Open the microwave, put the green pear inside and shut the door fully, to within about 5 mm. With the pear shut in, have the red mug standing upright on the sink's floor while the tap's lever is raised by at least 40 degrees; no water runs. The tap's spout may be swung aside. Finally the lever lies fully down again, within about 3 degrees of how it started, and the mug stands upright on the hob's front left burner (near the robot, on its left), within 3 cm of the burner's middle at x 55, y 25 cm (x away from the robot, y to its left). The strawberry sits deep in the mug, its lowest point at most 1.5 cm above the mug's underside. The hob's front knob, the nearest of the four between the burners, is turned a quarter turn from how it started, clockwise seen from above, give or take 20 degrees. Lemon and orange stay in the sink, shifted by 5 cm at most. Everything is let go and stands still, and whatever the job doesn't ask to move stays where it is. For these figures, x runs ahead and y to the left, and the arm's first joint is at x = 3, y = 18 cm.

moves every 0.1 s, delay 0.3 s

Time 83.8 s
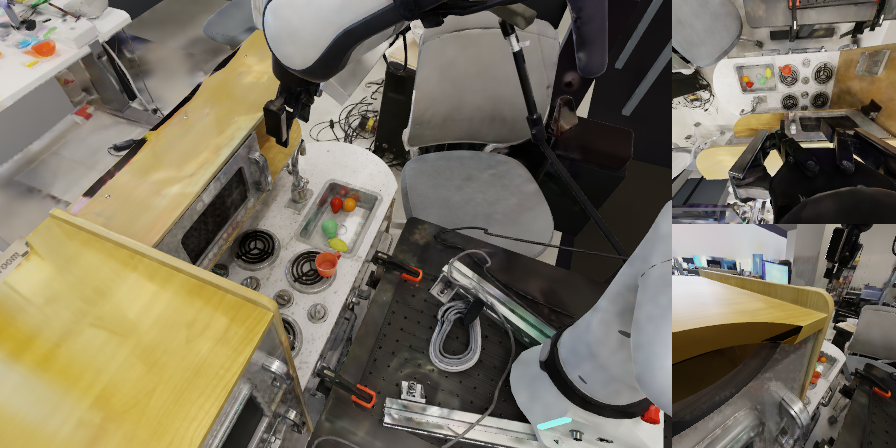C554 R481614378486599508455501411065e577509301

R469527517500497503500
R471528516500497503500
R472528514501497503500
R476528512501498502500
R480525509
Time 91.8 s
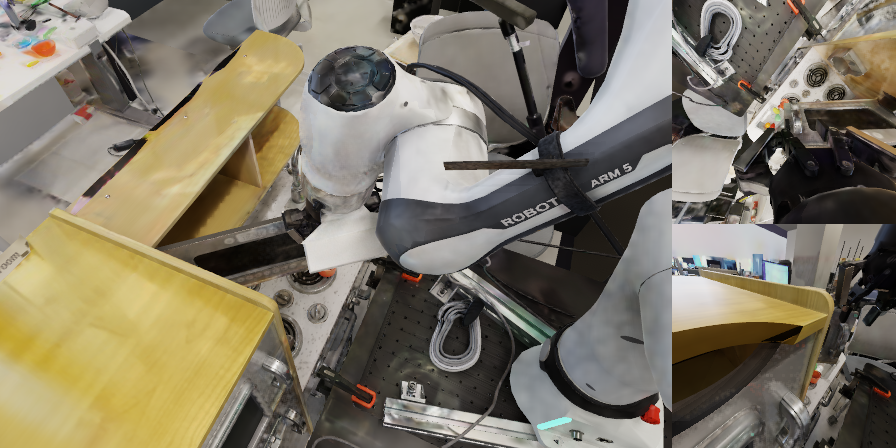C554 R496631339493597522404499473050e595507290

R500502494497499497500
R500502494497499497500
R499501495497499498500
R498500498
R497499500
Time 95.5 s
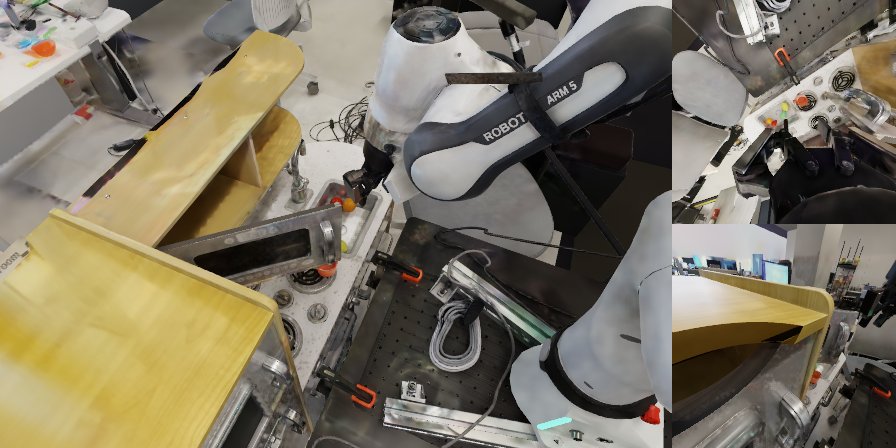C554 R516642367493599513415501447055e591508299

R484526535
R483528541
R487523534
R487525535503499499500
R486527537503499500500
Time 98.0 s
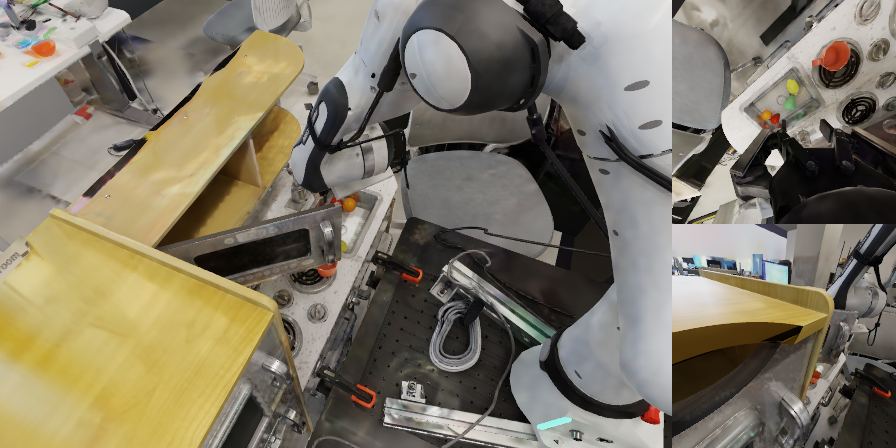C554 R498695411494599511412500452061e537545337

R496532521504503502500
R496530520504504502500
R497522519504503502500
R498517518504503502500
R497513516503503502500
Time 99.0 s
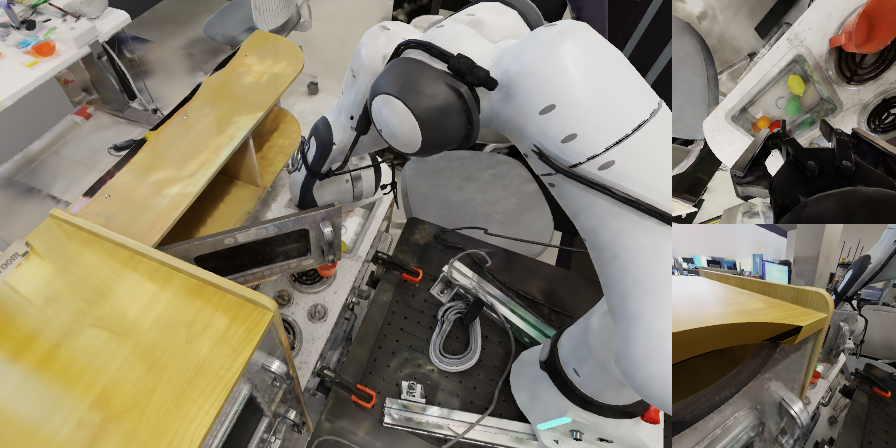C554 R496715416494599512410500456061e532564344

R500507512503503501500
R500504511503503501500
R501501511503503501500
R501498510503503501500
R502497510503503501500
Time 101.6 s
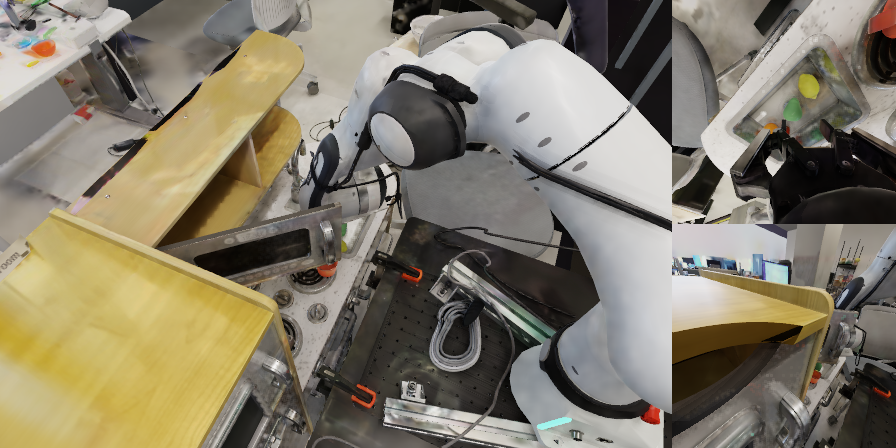C554 R502728420494599515408500461061e534575349

R491525512
R492521511
R493519510
R495517509
R495516509
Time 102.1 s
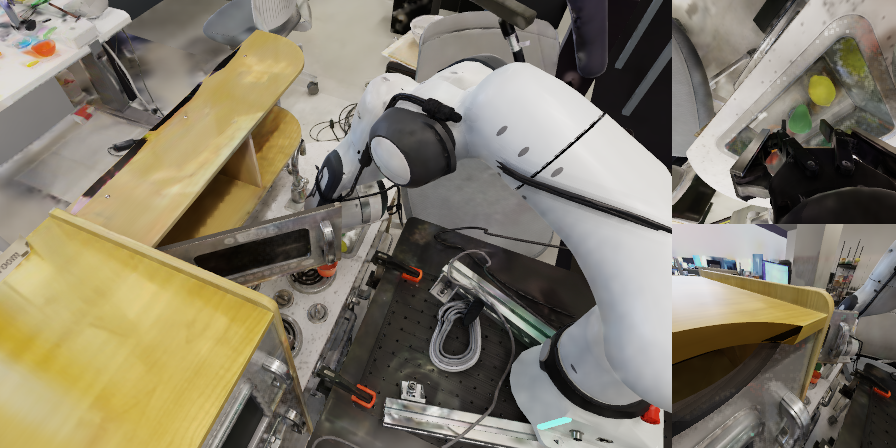C554 R503738422494599515408500461061e535586352

R496515508
R496512507
R497508506
R497506506
R497504505
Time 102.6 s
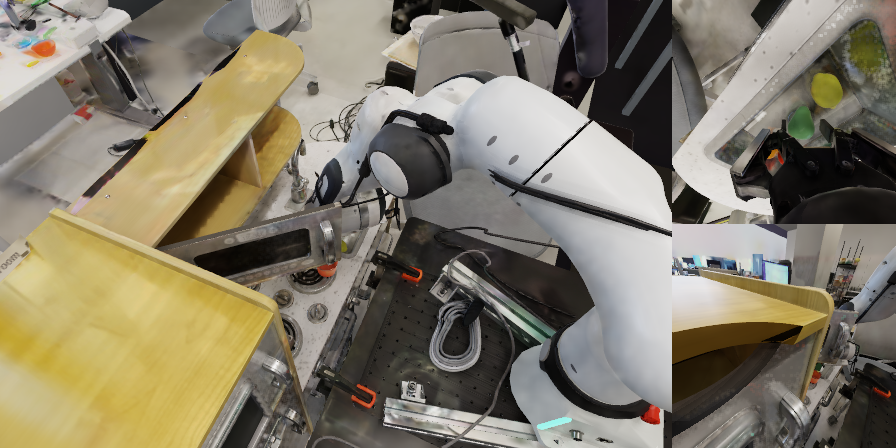C554 R502743423494599516408500460061e535591352

R498503505499499500460
R498503504499499500460
R499503503499499500460
R500502502499499500460
R501503500499499500460
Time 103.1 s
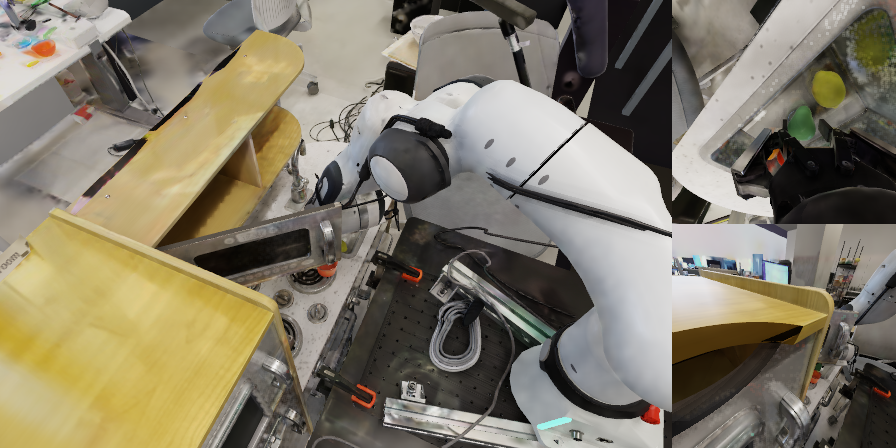C554 R501744424493598516408500460058e535593352

R501503500499499500460
R501503499500499500460
R501502499
R501502498
R501502498
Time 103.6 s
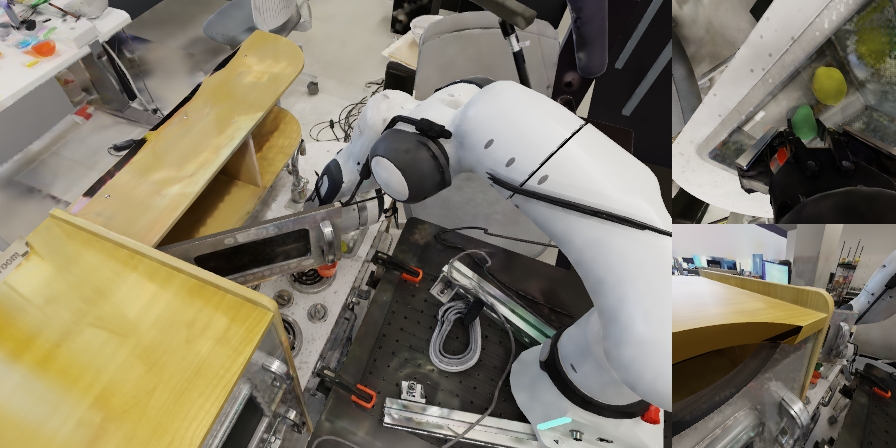C554 R501744425493599515409500459043e535594352

R501502498
R502490496
R503478495
R504464493
R504450491
R504433491
R504421489
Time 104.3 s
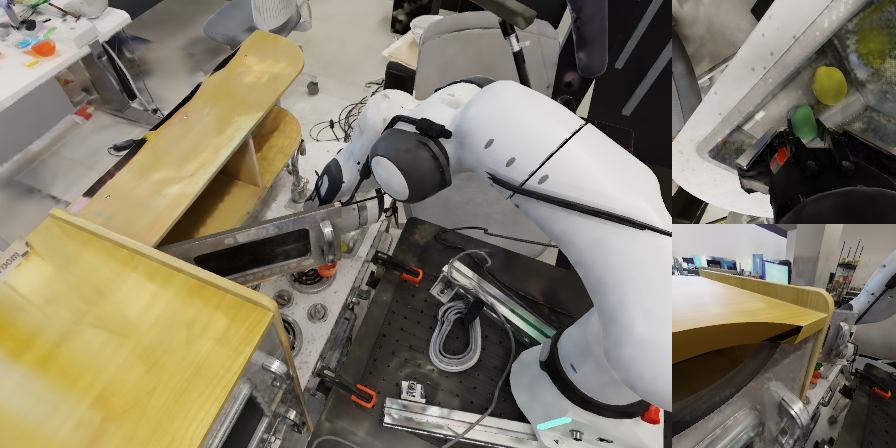C554 R501744425493599515409500459043e535592352

R505415487
R507414484
R508435481
R510456480498501498490
R510474481498501497490
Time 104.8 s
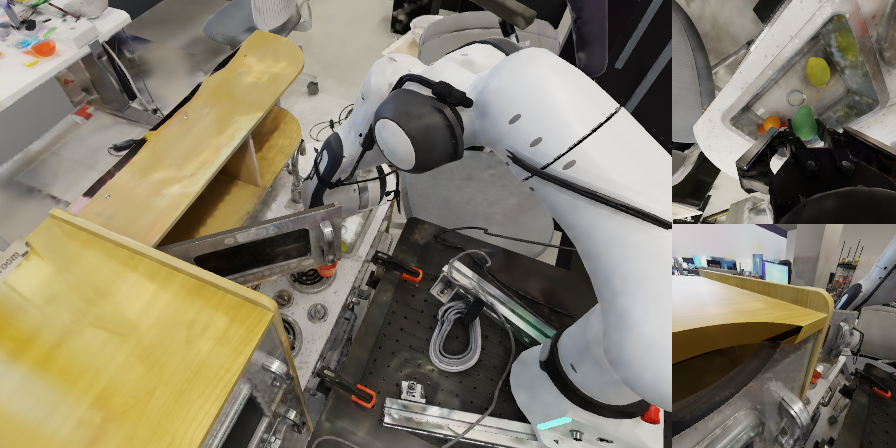C554 R500726427491598517409499458043e536578352

R510484484498501497490
R508487487
R506486489
R505487491
R504490492
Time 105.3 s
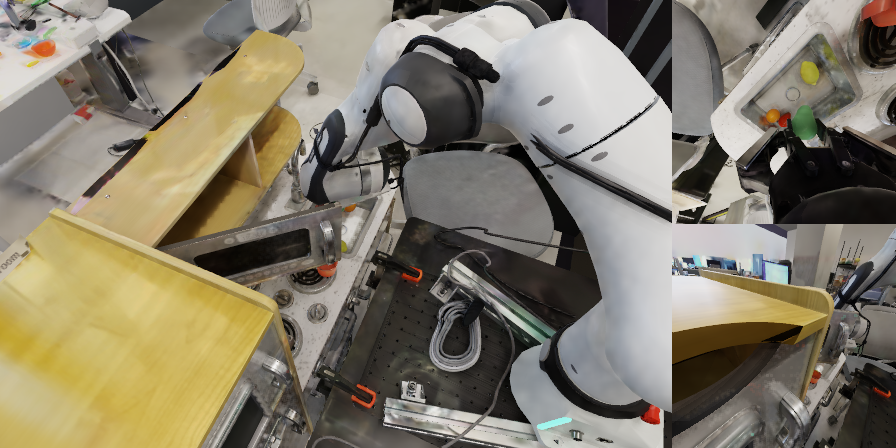C554 R501716425492598516409499458043e536566349

R503494494
R502498496
R501502499
R500503500
R499503502
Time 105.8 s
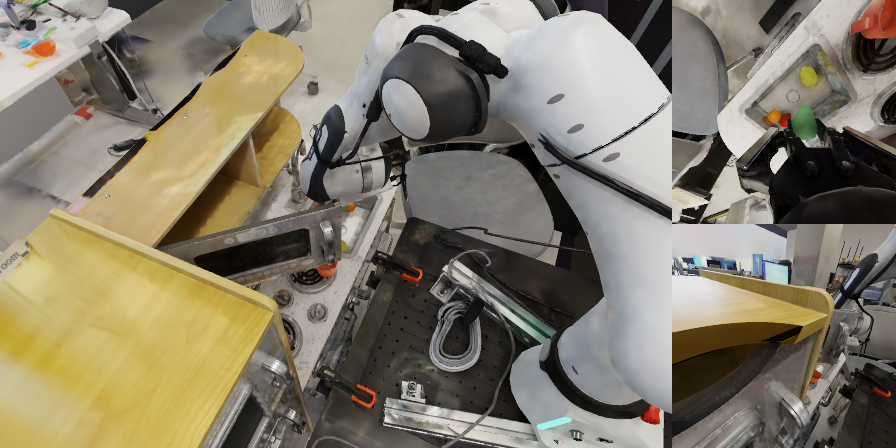C554 R502712422493599515409500458043e536563347

R498503502
R498503503
R498503503
R498503503
R498503503
R498503503
R498503503
R498502503
R499502502
R499502501
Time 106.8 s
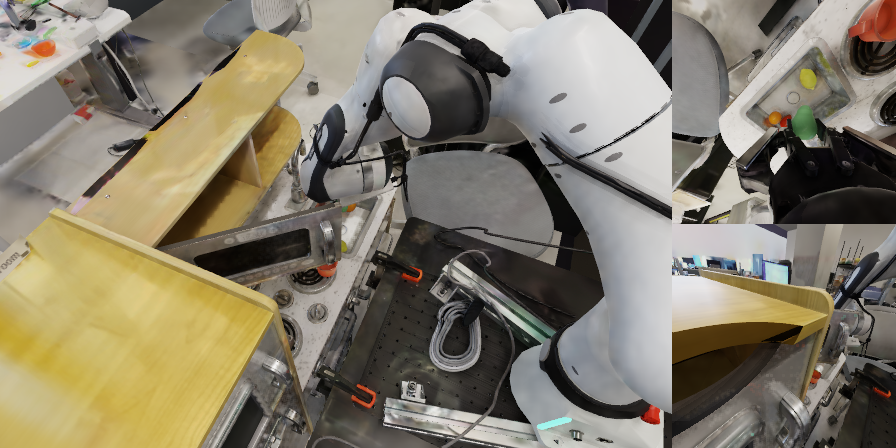C554 R503712422494599515409500459043e536562347

R500501501
hold
hold
hold
hold
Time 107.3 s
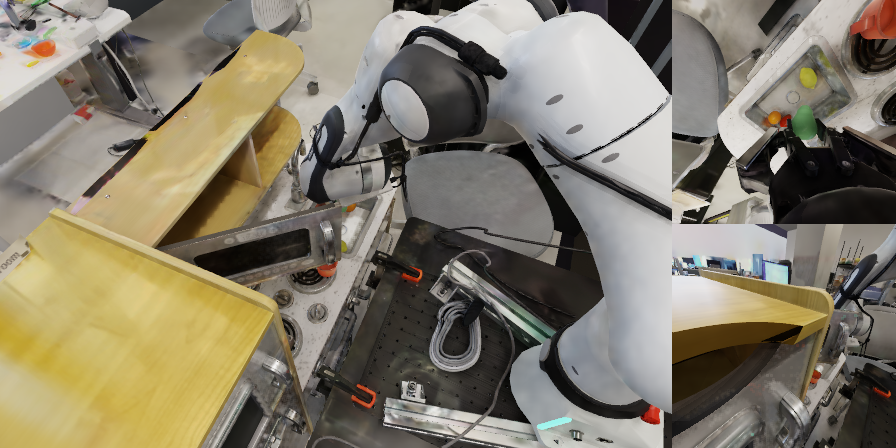C554 R502713422494599515409500459043e536563347

R500499500e501498501
R500498499500499501490e502497500
R500496497500498501490e502495500
R499493495499496501490e502492499
R498490492498493501490e503489498
R497486489497491502490e504485496
R495482485497489502490e505480495
R494479480496487503490e506476493
R494476476495486503490e507472491
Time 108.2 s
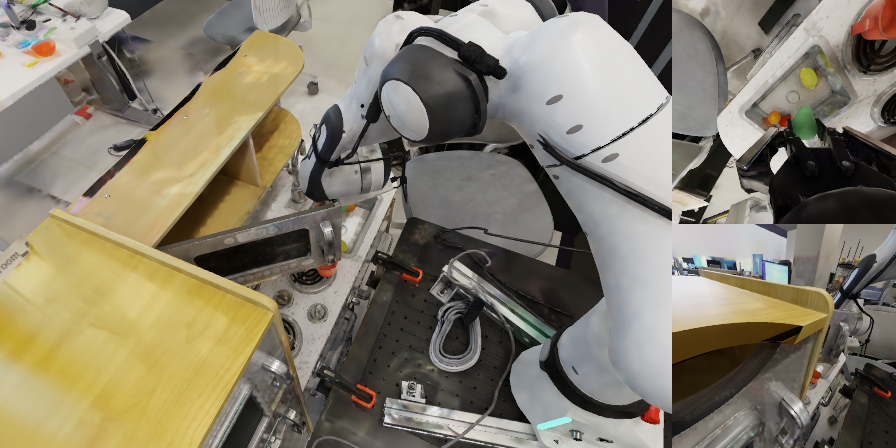C554 R502713422493599515409500458043e536563347

R495473472494485504490e508469490
R495471469494484505490e509467489
R493469466495482506490e510465488
R492468464495481507490e511464486
R491467462496480508490e512463485
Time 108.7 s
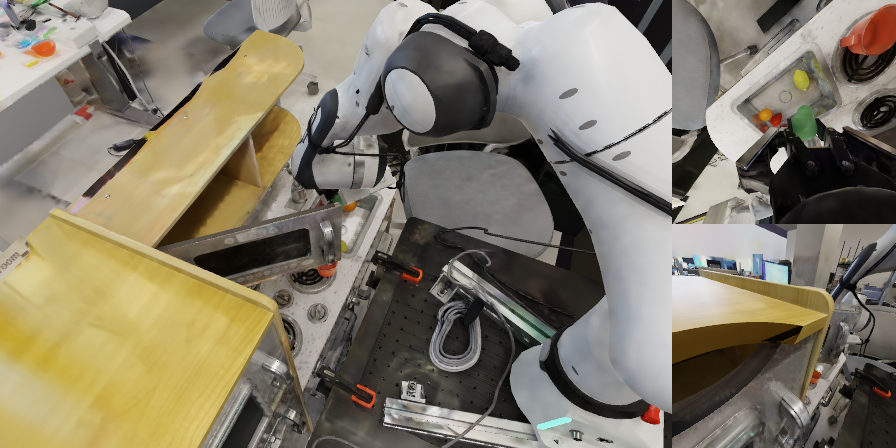C554 R499708419487599510416495446043e536559346

R489465461497480509490e513463484
R488464461498479510490e514463484
R487462460499479511490e515463483
R486461460500478512490e516463482
R485460460502478513490e516463481
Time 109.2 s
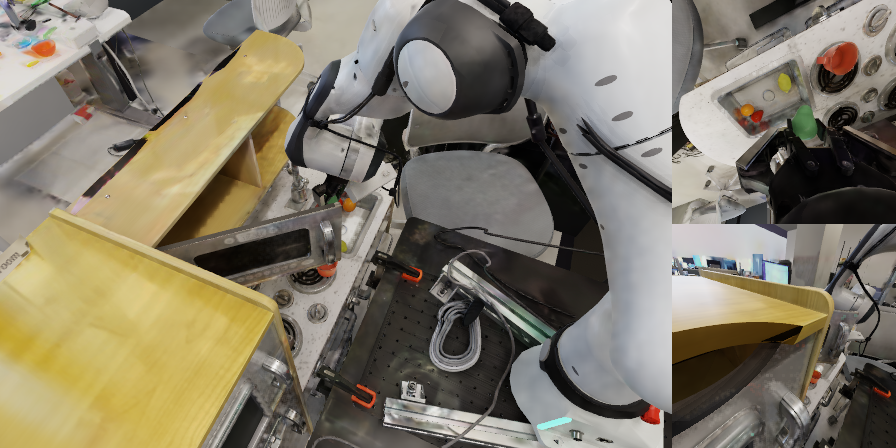C554 R494700410476597503429485431043e538551342

R484459460503478514490e517464481
R483458461505479514490e518465480
R483458462506480515490e518466480
R483457463507480515490e519467479
R484457464509481515490e519468479
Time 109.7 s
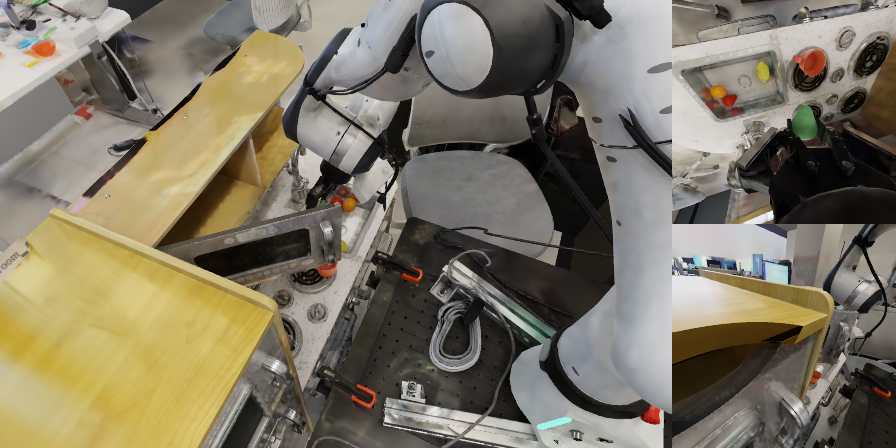C554 R486690400461592497451476416043e541542338

R484458466510482515490e519469479
R485458468511483514490e520471480
R487459470511484514490e519472480
R488461472512485513490e519474480
R490462474512487512490e519476481
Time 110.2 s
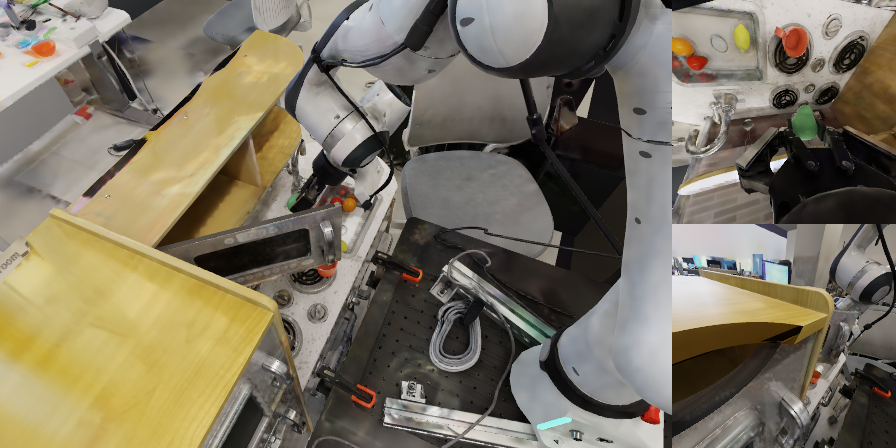C554 R476678390445583496474478406043e545534333

R491464476512488511490e518477482
R493467478512489510490e517479483
R495469480511491509490e516481484
R497473482510492508490e515483485
R499476484508493507490e514485487
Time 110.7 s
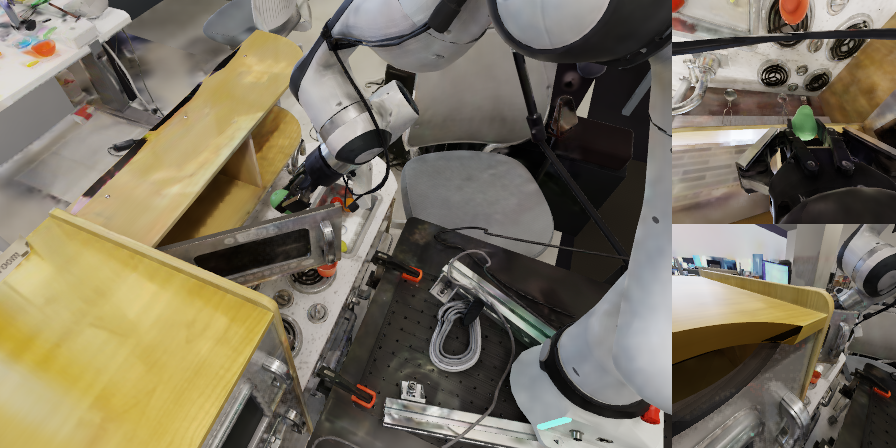C554 R469667384433574498490488401043e549528328

R501480485507494505490e512487488
R503484487506495504490e511489490
R504488488504496502490e509490491
R505491489503497501490
R505492490502497501490
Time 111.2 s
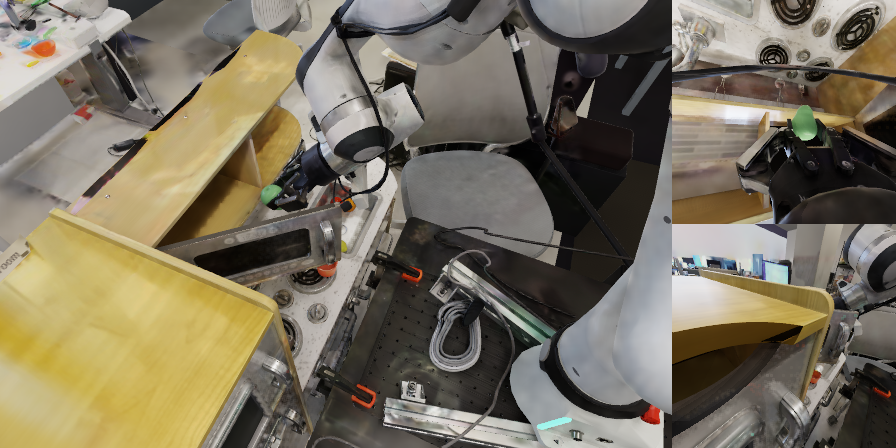C554 R466660382427569500497496400043e551525325

R505492490502498501490
R505492491502498501490
R505493492
R504494494
R502496496
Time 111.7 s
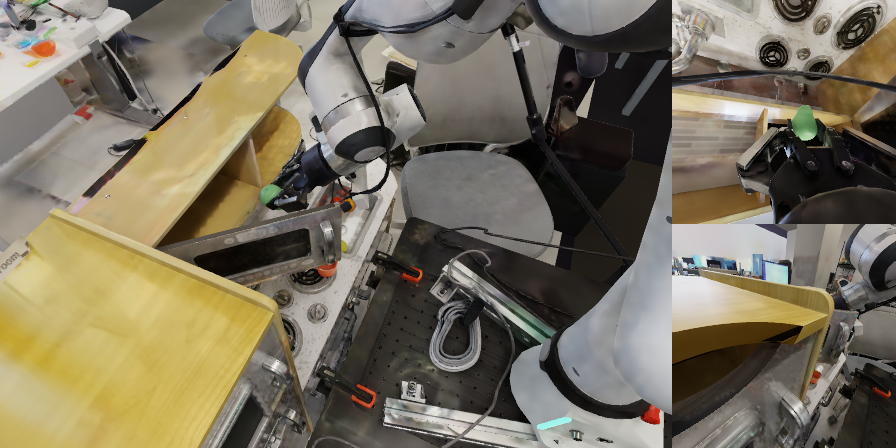C554 R465659381426567500499498400043e552524325

R501499499
R499501500
R499502501
R499502501
R499502502
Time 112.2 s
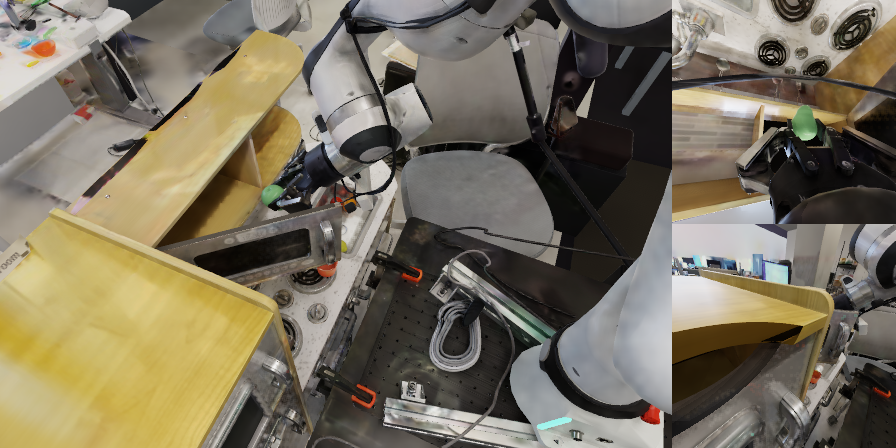C554 R467657378426567500500500400043e554522323

R499502502
R499502502
R499502502
R499502502
R499502502
R499502502
R499502502
R499502502
R499502502
R498502502
R498501502
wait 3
R486501498500501502490
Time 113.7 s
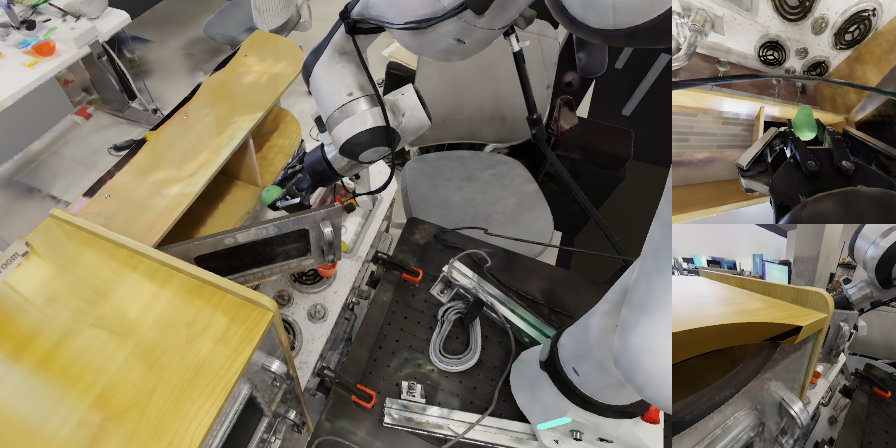C554 R466657379426567500500500400043e554523323

R471502497500503505490
R469503496500503505490
R462506495501502505490
R458508496501503506490
R454508497501503506490
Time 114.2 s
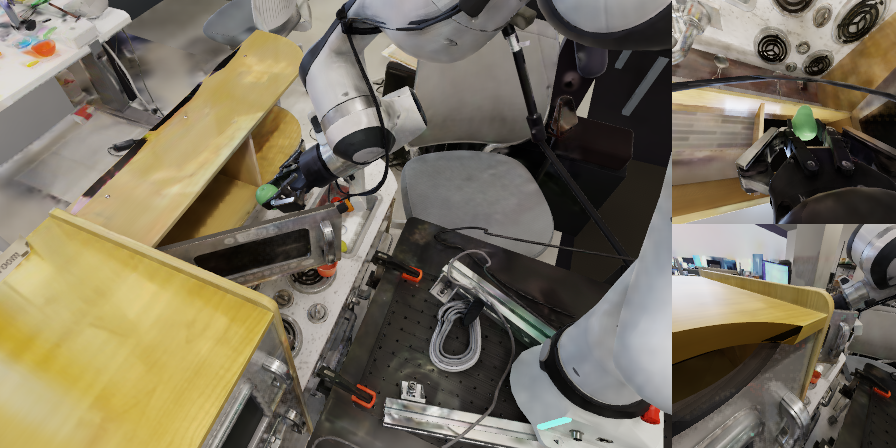C554 R462657379424565501498499400043e552524324

R451510498501503505490
R450511500501502503490
R461510501e474520498
R466511503e474519497
R469512504
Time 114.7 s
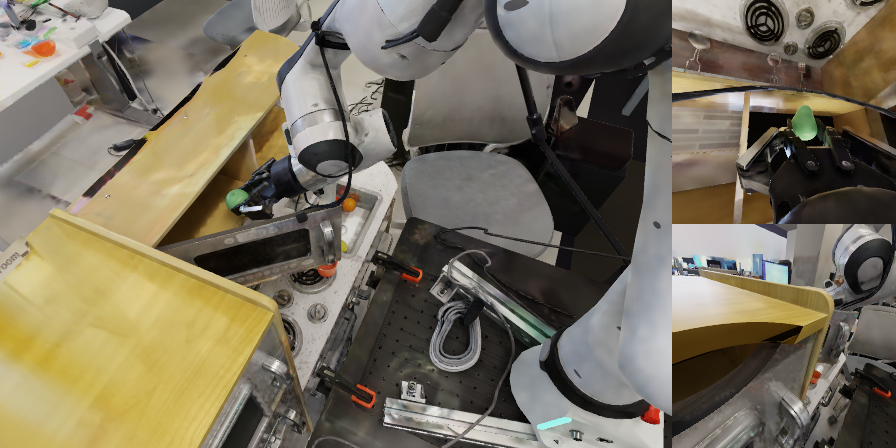C554 R447658377419558504494499400043e545529325

R476510504
R483509505
R491507505
R497504505
R500502504
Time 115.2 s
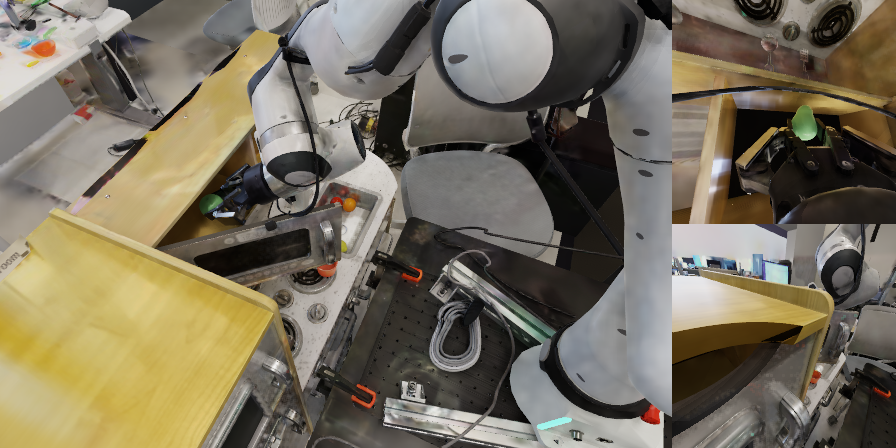C554 R434661377417556504495500400043e538535326

R501501503
R501501502500502498523
R501501501500502498523
R500501500500501499523
R500500500500501499516
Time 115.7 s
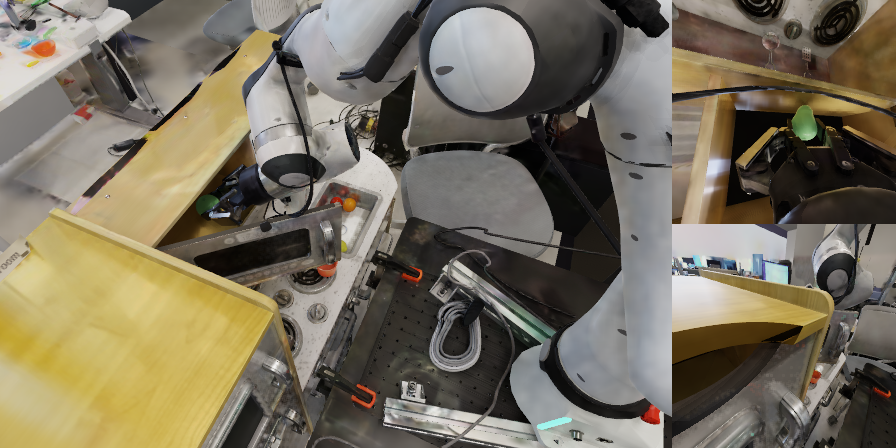C554 R433662378418556505495500400043e536537326

R500500500500500499506
hold
hold
hold
hold
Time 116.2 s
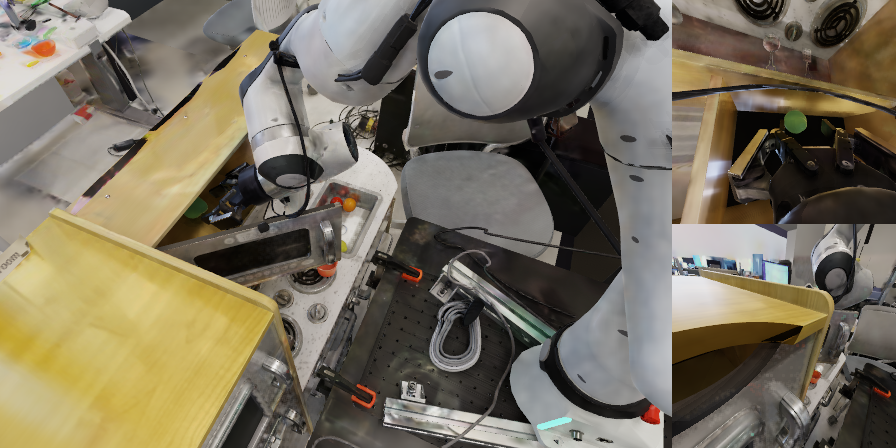C554 R432663378419558506493500400066e536537325

hold
hold
hold
R513496499
R525491499
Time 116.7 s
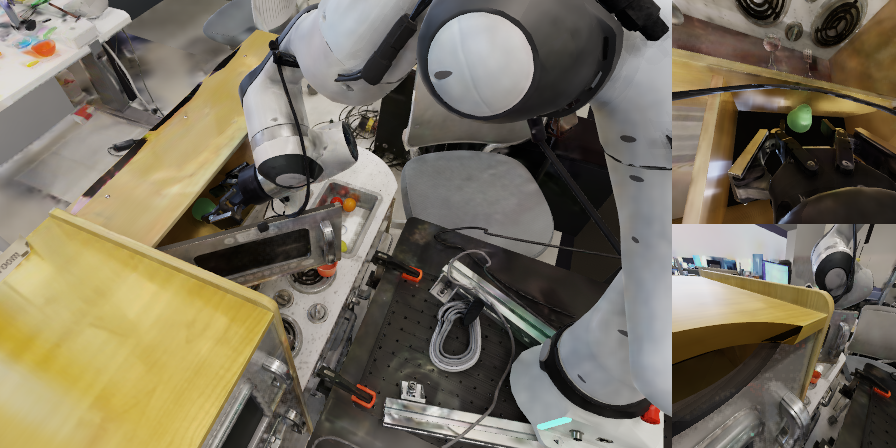C554 R433662378419558506493500400066e536537325

R538485498500499499500e520475489
R548478495500498498500e527467486
R540476492
R540473487498496497500
R537474485498495494500
R537476485498495492500
R533479487498496493500
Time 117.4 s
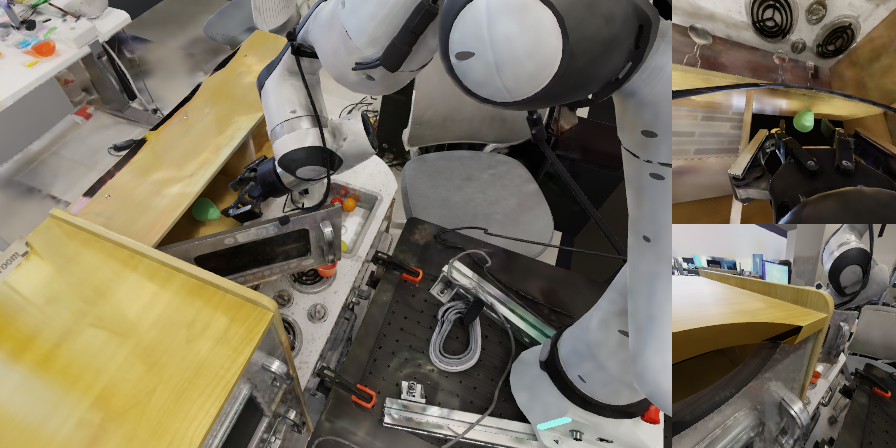C554 R443661381421561507492502400066e540532324

R530481488499497493500
R527485488499497494500
R524488489499497494500
R521489489499497495500
R519490490499498495500
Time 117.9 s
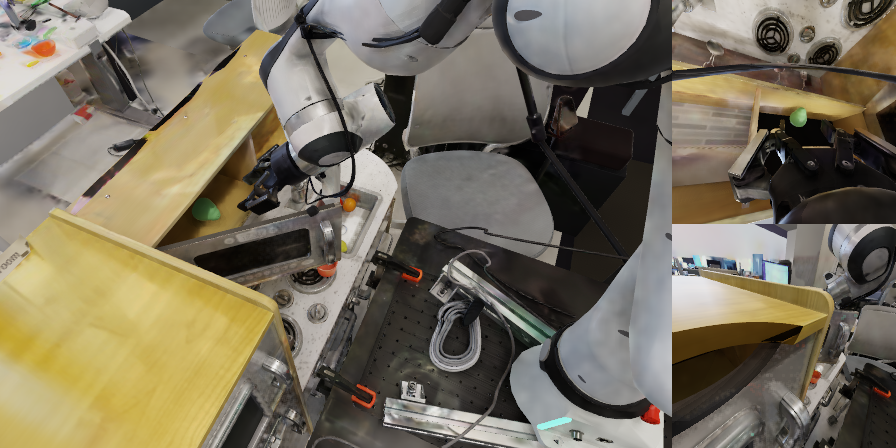C554 R453655380427568503496501400066e546526320

R519491490499498495500
R518491490499498495500
R517491489499498496500
R514492490499498497500
R512493490
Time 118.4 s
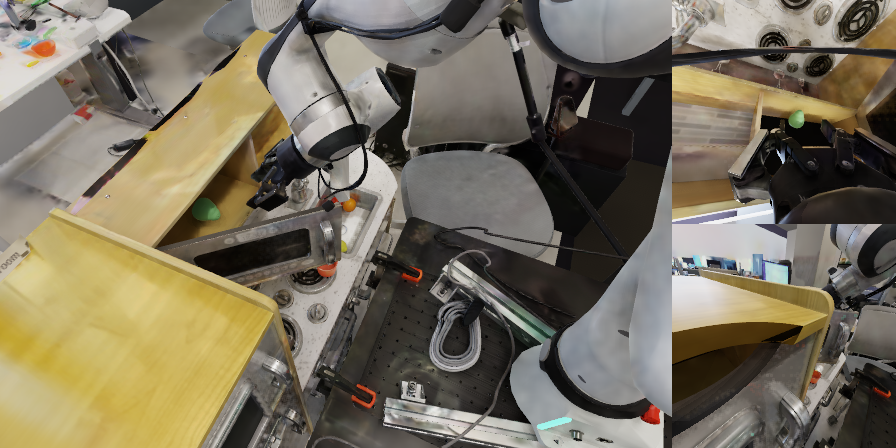C554 R457653379431572502498501400066e548523318

R510495490
R509496490
R509496490
R509496490
R507495492
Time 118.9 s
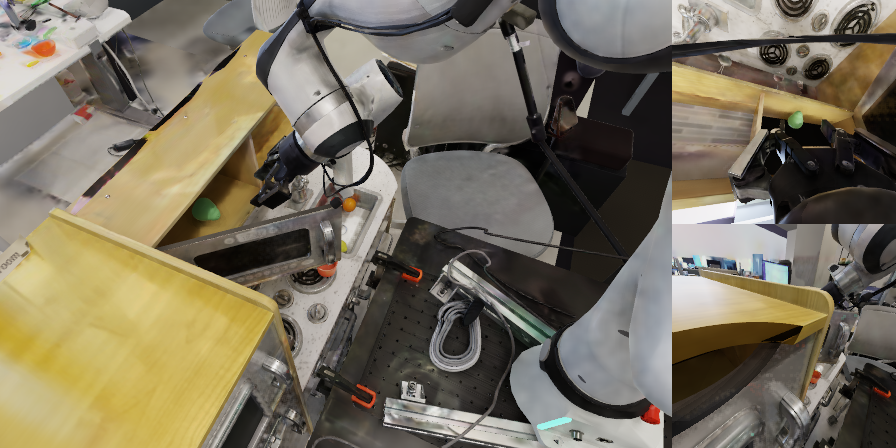C554 R459652379433574501499501400066e550522317

R505496494
R503497497
hold
hold
R498501501
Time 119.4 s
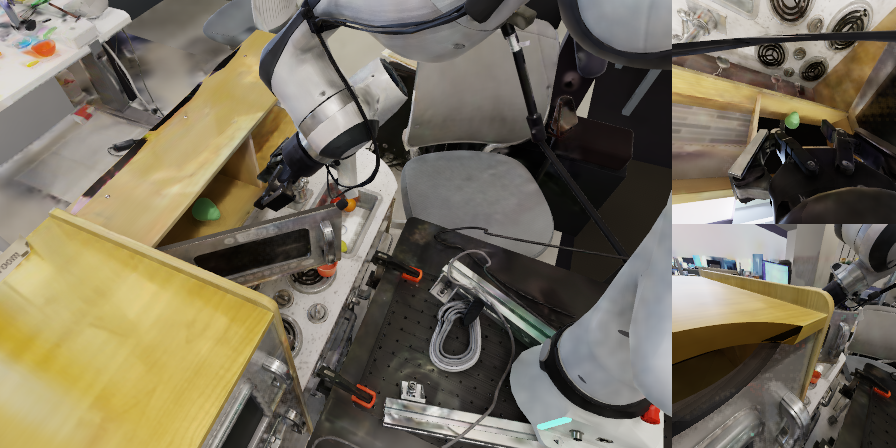C554 R461651377434575500500500400066e552521316

R498502501
R498502501
R498501501
R498501501
R498501501
R498501501
R498501501
R498501501
R498501501
R498501501
R498501501
R498502501
R499502501
R499502501
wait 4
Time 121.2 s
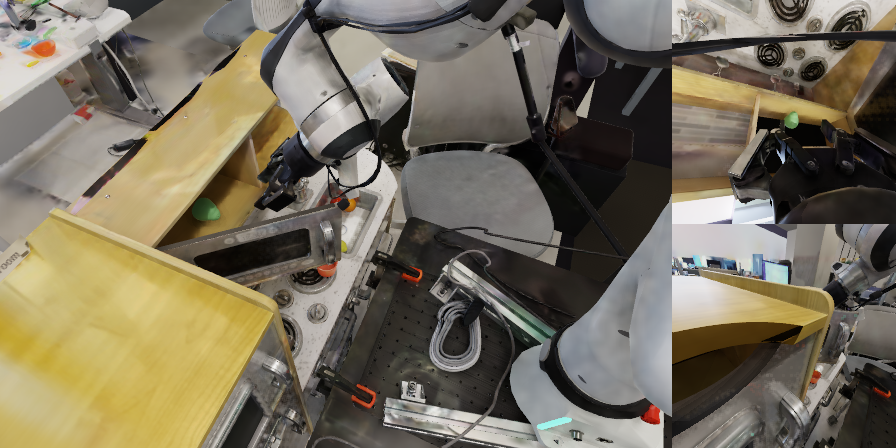C554 R461651376434575500500500400066e552520316

hold
R505493493500499495490
R510486485501497490490
R516476475502496482476
R521467468503495479484
R520469470503497483487
R524467469504498484482
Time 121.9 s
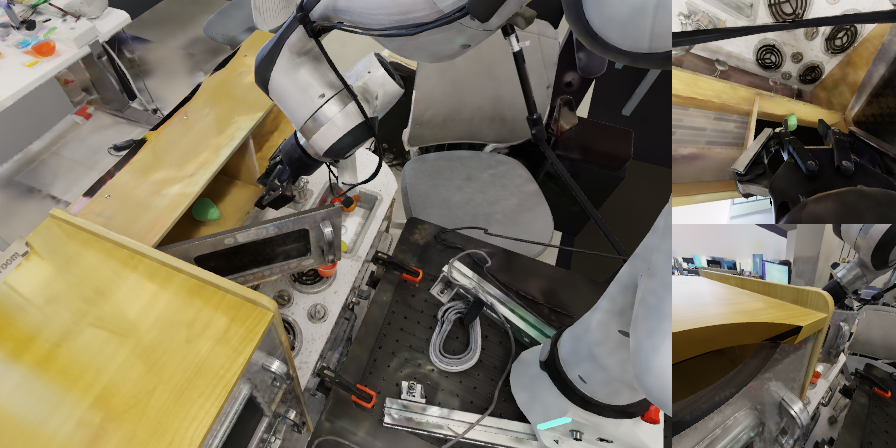C554 R462651375438579497503499400054e552520315

R525476476503499488485
R528475475503498486485
R524480479502499489491
R524475471501499485485
R525469464501499481485
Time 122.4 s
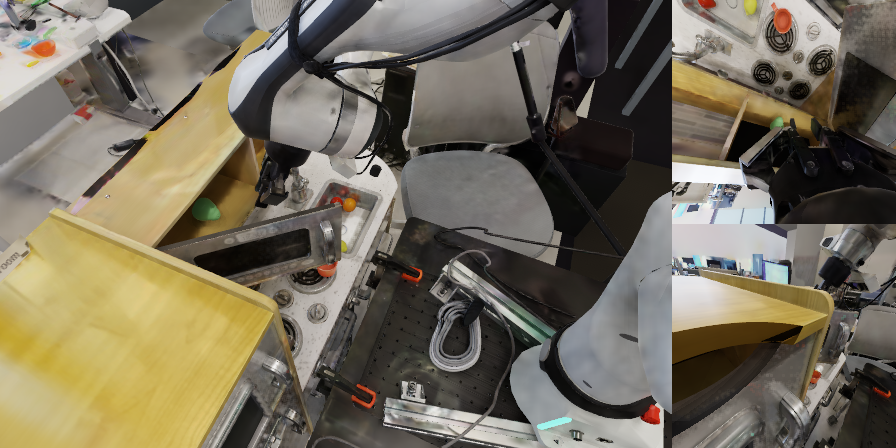C554 R464643367457590496509500400033e558515308

R519463459500504479480
R512459457500510480490
R500461463500517484491
R491465469500521487500
R487473472500524489500
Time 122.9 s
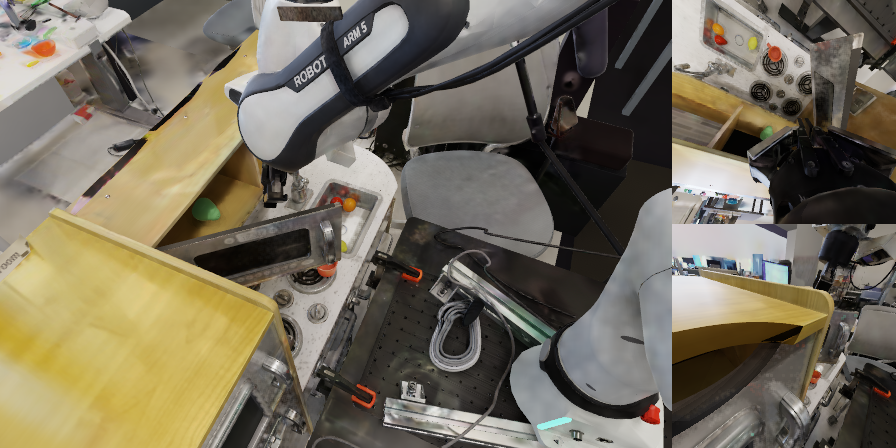C554 R471636359479598498511500401009e567511303

R486479474499525491500
R490485473499526493500
R494491473500527495500
R500496471500527497500
R505499469500527498500
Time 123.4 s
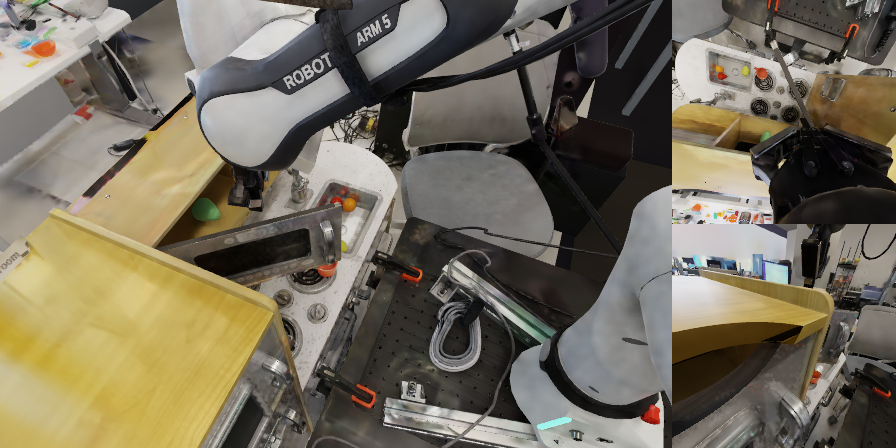C554 R468623345497600500481499402000e570510299

R509503468500527499500
R513506467501527500500
R513519477502521502500
R510530487504515505500
R508538496505510507500
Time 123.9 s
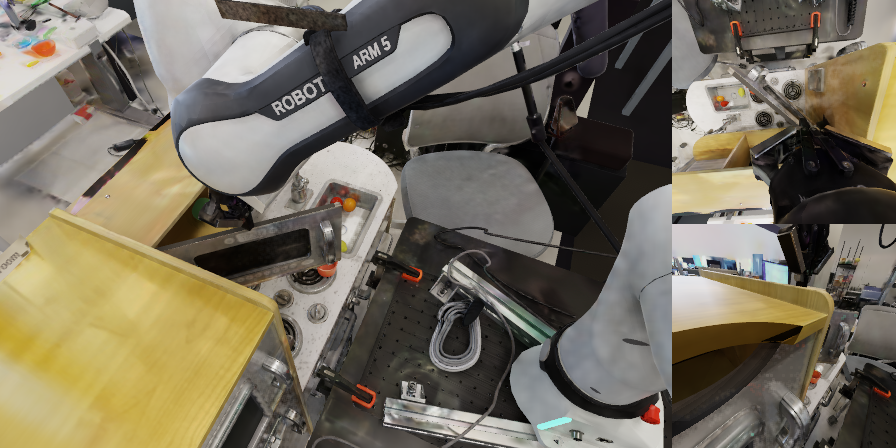C554 R466623337500600500451500413000e570510298

R503531513505504507500
R497520527504499507500
R495510529503498505500
R491504536505494506500
R486501539506490508500
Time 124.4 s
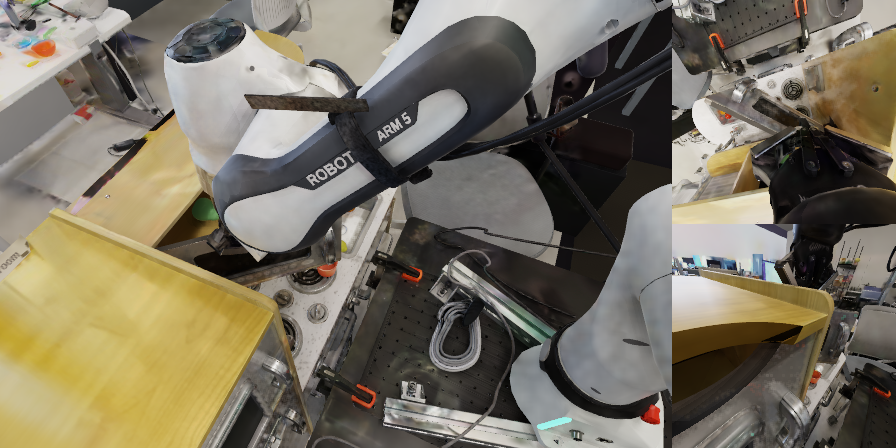C554 R468632333496600504434500425000e569510297

R486500534506490507500
R482501536506489508500
R477501538507488509500
R479501532506489508500
R475502532506489508500
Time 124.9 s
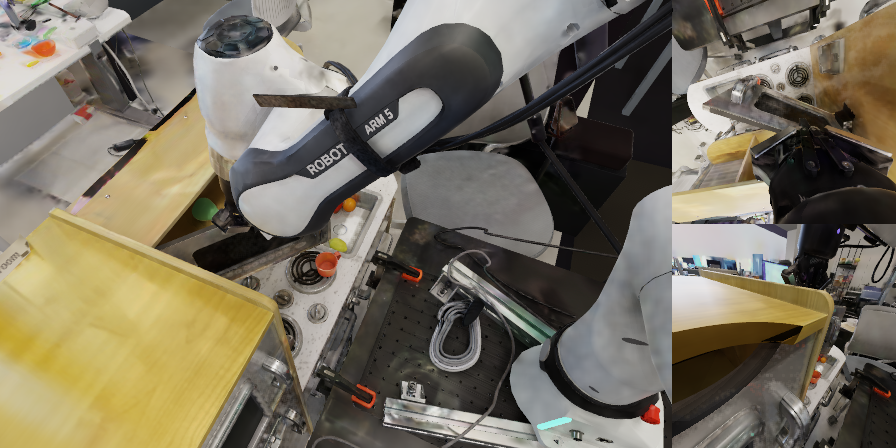C554 R464635346487599509438499422000e566511300

R473502529505490508500
R471501527504490508500
R478501519502493506500
R479501516502494505500
R480500512502494505500
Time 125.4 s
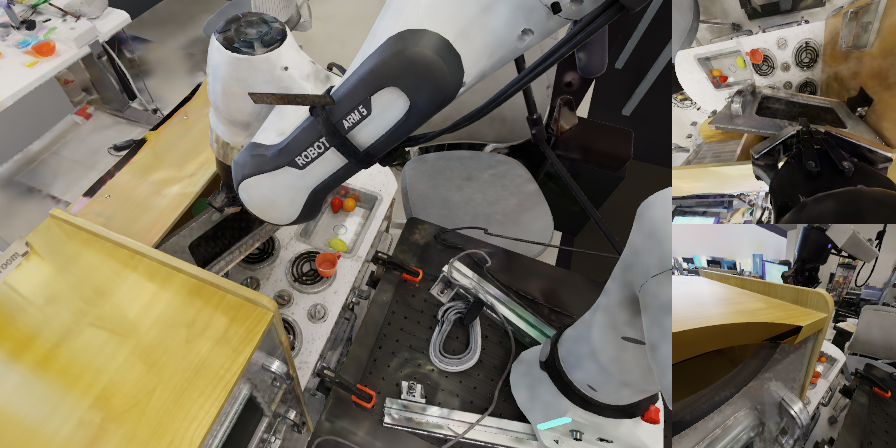C554 R457635357477596515447501415000e561513303

R480500511501494505500
R482500510501495505500
R484500508501496504500
R486499507501496504500
R486499506500496504500
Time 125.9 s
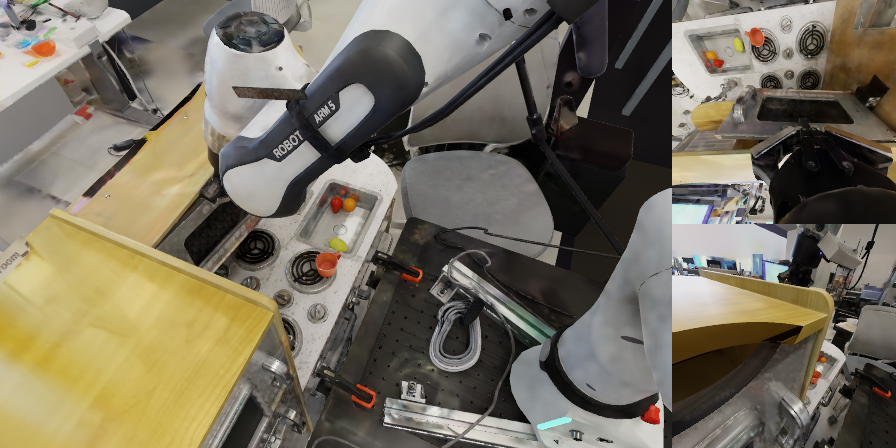C554 R451636363472595516452501412000e557515305

R486499506500497504500
R486499506500497503500
R488499505500497503500
R491499503500497503500
R491498503500498503500
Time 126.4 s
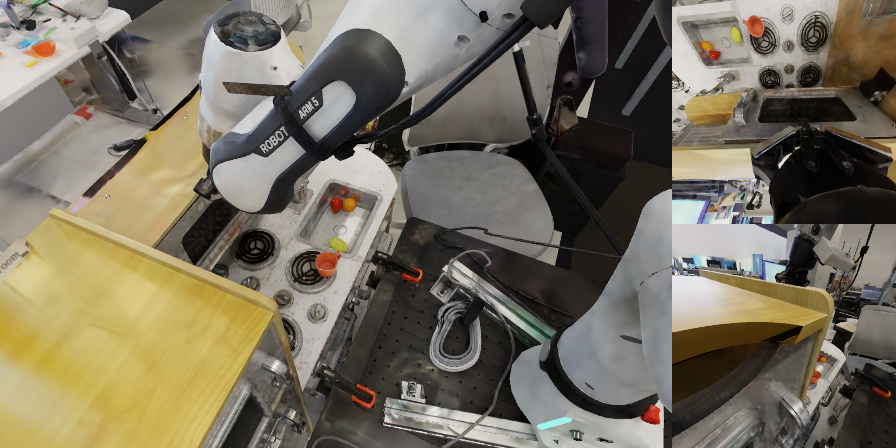C554 R448636365469594517454501411000e554516306

R491498503500498503500
R491498503500498503500
R491498503500498503500
R491497503501499503500
R491497503
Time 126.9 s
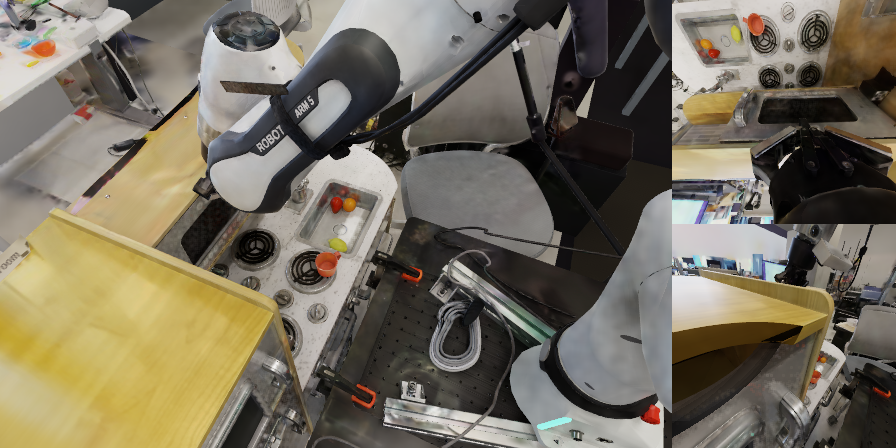C554 R448636365469594516455501411000e554517307

R491497503
R491497503
R506500503500500500500
R521503503499500497500
R524504503498499496500
R538508504497499494500
R548510503496499492500
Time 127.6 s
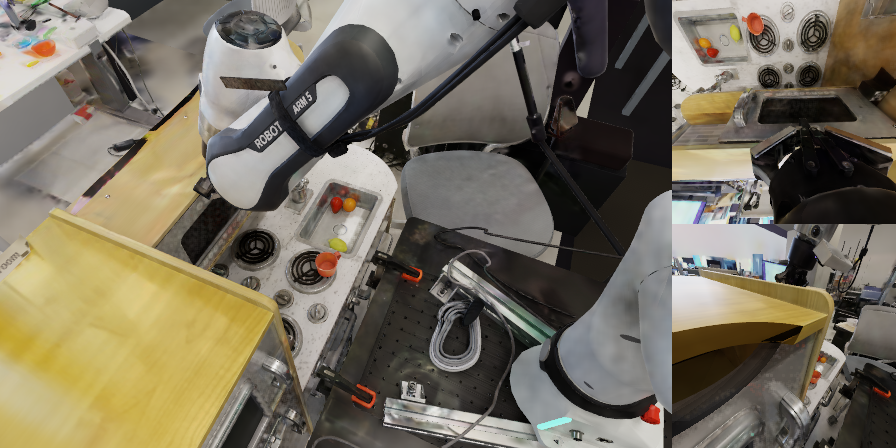C554 R448636365469594515456500410000e554517307

R557511502496499491500
R549506498496499492500
R546506503497498494514
R543508510497497495509
R545512517497496495506
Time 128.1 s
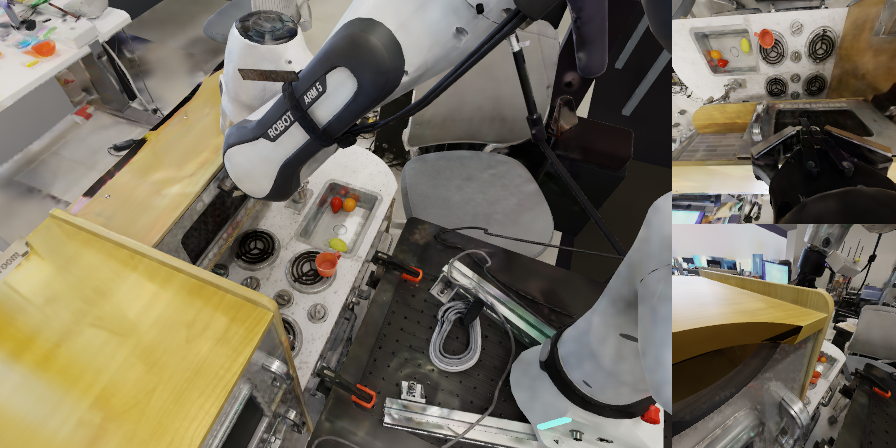C554 R458641370475596514456501410000e555516309

R538510513498497495500
R535512516498496495508
R533516518498496495508
R534520523498495495506
R529517519498496496500
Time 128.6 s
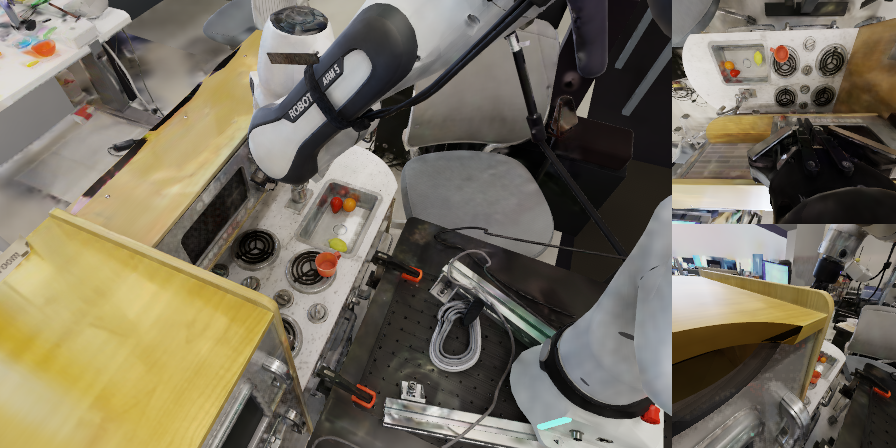C554 R468644377479597512458502409009e557516310

R527518522499496496508
R525517524499496497508
R526519528499496497506
R521516523499497497500
R522517525499497497508
